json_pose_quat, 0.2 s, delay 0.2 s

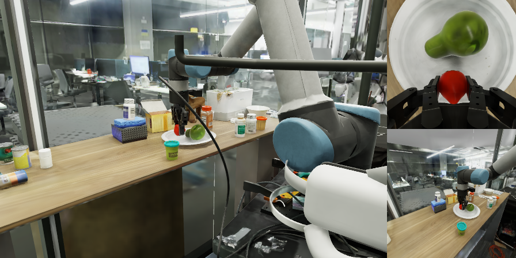R 591 30 49, 0 -1 -100, -94 34 -1, 37. Camera -206 704 343, 70 -66 -27, -69 -73 0
{"arm": {"position": [0.591, 0.030, 0.049], "rotation": [0.000, 0.574, -0.819, 0.004], "gripper": 0.037}}

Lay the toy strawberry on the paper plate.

{"arm": {"position": [0.588, 0.030, 0.031], "rotation": [0.002, 0.575, -0.818, 0.002], "gripper": 0.007}}
